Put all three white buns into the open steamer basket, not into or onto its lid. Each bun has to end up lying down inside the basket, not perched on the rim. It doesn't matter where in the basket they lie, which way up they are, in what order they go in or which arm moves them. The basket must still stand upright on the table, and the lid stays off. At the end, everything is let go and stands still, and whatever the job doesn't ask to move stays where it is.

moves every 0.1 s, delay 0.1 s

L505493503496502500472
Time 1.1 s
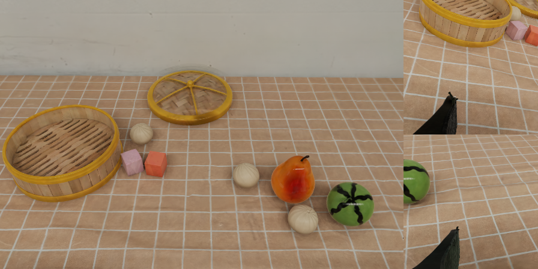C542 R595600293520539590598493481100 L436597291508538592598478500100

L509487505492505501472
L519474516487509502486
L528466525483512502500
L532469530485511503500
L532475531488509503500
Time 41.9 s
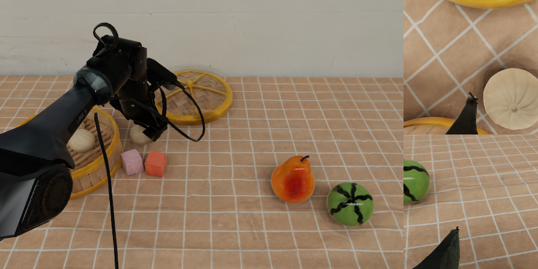C542 R595600293520539590598493481100 L469621391500593537575524438074

L497509506
L497507506
L497506507
L497507507
L497506506
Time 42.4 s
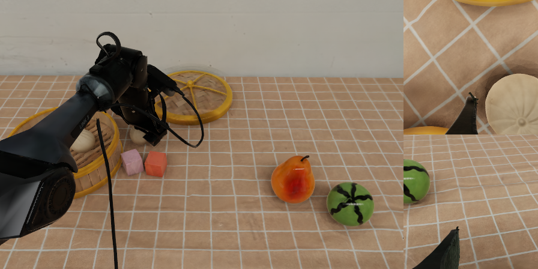C542 R595600293520539590598493481100 L468625392500593536575524438074

L498502505
L498499504
L498497504
L498498504
L498498503
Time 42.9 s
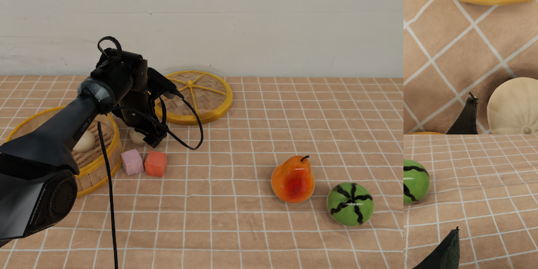C542 R595600293520539590598493481100 L468626393500593536575524438074

L499498502
L499498502
L500499500
hold
hold
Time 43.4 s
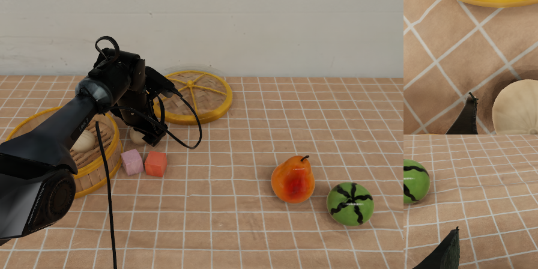C542 R595600293520539590598493481100 L467627393500593537575524439074

hold
L500498500
L500498500
hold
hold
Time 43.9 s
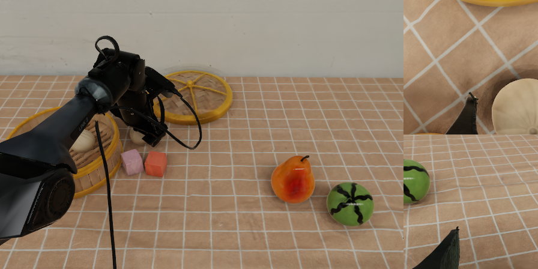C542 R595600293520539590598493481100 L467626393501593537575524439074

hold
hold
L500501500500501501464
L500502500500501501464
L500502500500500500478
L500502500500500500495
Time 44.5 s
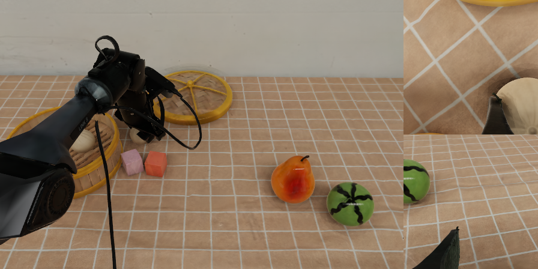C542 R595600293520539590598493481100 L467626393500593537575524439041

hold
hold
L502489498502500500495
L504476496505500499506
L500459491506498498500
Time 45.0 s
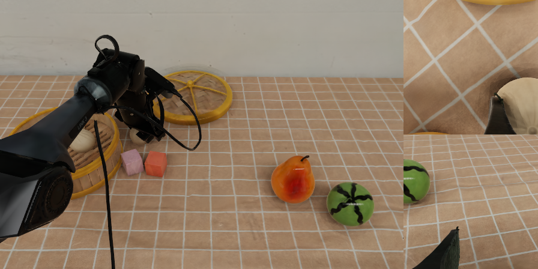C542 R595600293520539590598493481100 L467625392501593537575524438041

L495444489506496498500
L485444485504494498500
L476451481501493498500
L467468478499493499500
L459482479498492499500
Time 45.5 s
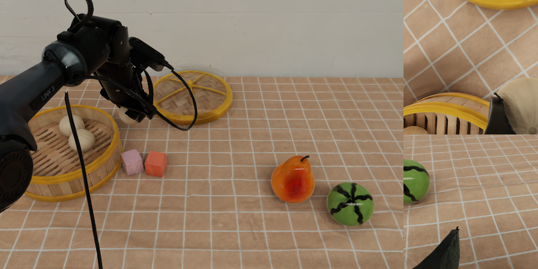C542 R595600293520539590598493481100 L462604386501591542579525444041

L459488481498492499500
L461493483499492498500
L462494484500493498500
L462496485500493498500
L461501486500494498500
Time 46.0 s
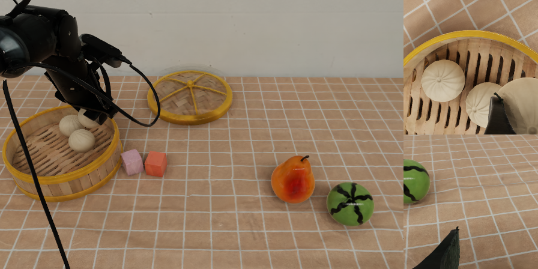C542 R595600293520539590598493481100 L445602377498592539586522453041

L461506486500495498500
L463508487500495498500
L468515489500495498500
L474519491500496499500
L481518494
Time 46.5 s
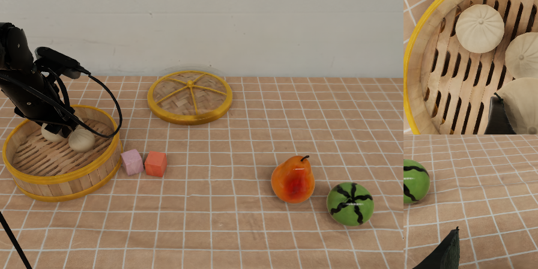C542 R595600293520539590598493481100 L430607371498593538589519459041

L488518496500498499500
L493516499
L496515500
L497514501
L497513501
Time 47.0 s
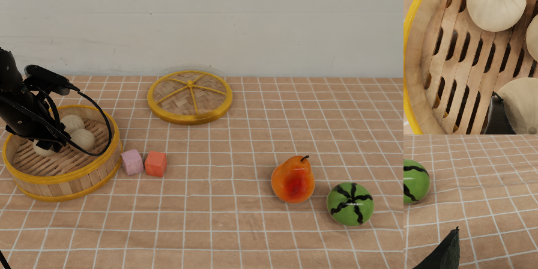C542 R595600293520539590598493481100 L426613369498592538590518461041

L497513500
L498514500
L498515500
L498516500
L498514500
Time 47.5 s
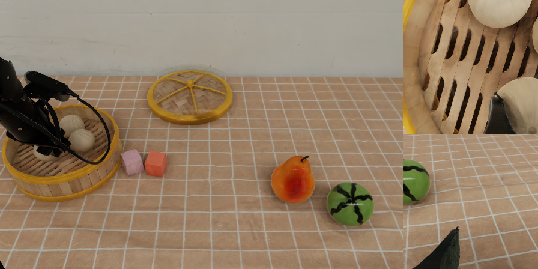C542 R595600293520539590598493481100 L426616369498592539590518461041

L498510500
L499508500
L499506500
L499506500
L500506500
L500505500
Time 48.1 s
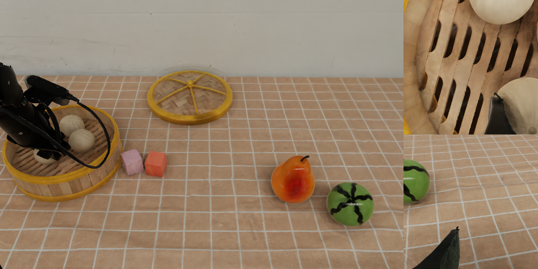C542 R595600293520539590598493481100 L425618369498592538590518461041

L500503500
hold
hold
hold
L500499500499499500527
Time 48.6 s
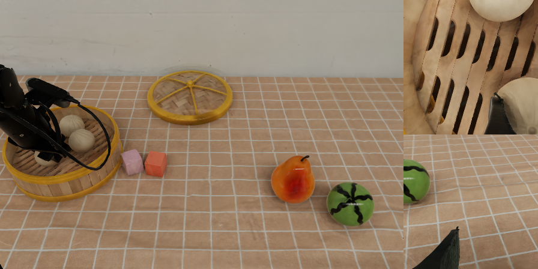C542 R595600293520539590598493481100 L425619369498593538590518461041

L500499500499500500527
L502489499499500500515
L504478498
L505469495
L506461492
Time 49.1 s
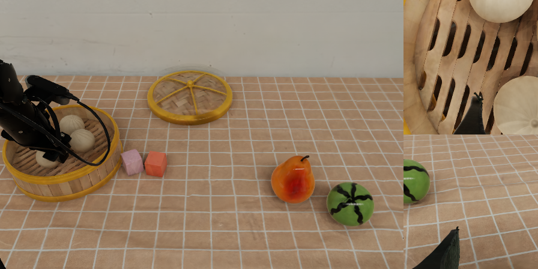C542 R595600293520539590598493481100 L425615369498593536591517461067

L503460485
L501464479
L500471476
L498479473
L498488480
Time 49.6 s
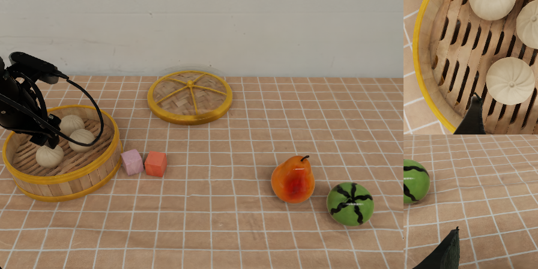C542 R595600293520539590598493481100 L426602363498592538591517462067

L499494488
L499497493
L499498494
L499498495
L499498495
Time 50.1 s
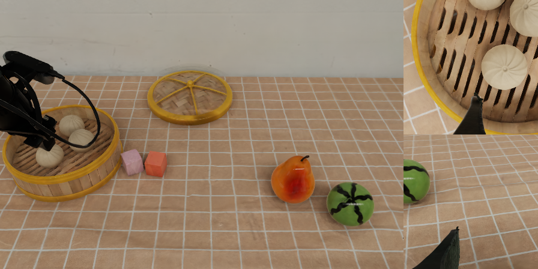C542 R595600293520539590598493481100 L426601360498593537591517462067

L499498496
L500499497
L500499499
hold
hold
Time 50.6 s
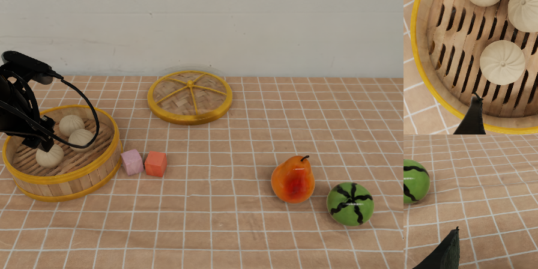C542 R595600293520539590598493481100 L426600359498593537591517461067

hold
hold
hold
hold
hold
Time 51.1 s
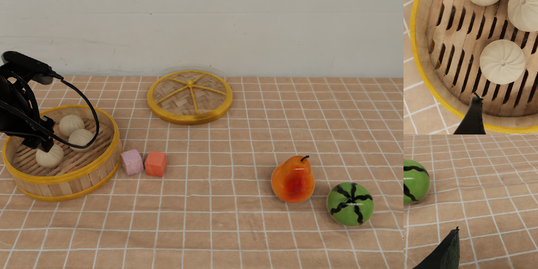C542 R595600293520539590598493481100 L426600359498593537591517461067

hold
hold
hold
hold
hold
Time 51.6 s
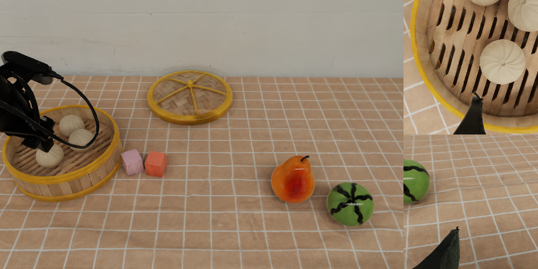C542 R595600293520539590598493481100 L426600359498593537591517461067

hold
hold
hold
hold
hold
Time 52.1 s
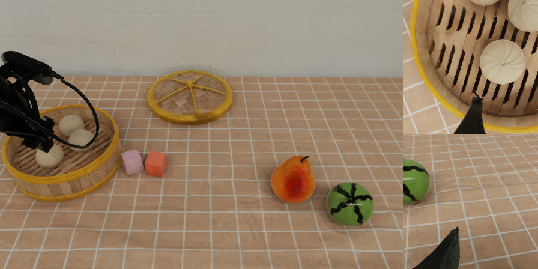C542 R595600293520539590598493481100 L426600359498593537591517461067

done
